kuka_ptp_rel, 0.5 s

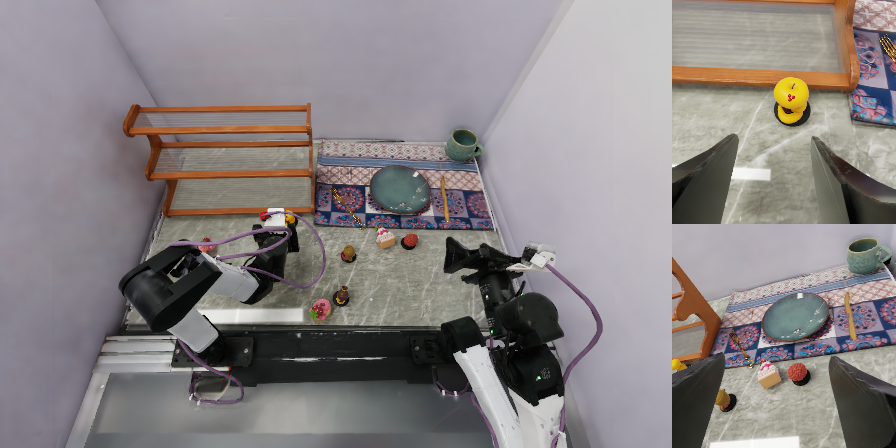R joints 15 0 35 -32 16 19, 165 -295 293, 100 -1 4, 0 -95 -32, 88. L joints -42 95 21 57 -43 -12, 330 152 81, 98 3 -21, 3 -100 2, 63. Camera -122 8 859, 52 -2 -86, -2 -100 2

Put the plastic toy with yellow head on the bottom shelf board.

L: PTP_REL {A1 -0.31, A2 4.35, A3 1.51, A4 2.52, A5 0.06, A6 1.08}
L: GRIP(62.6)
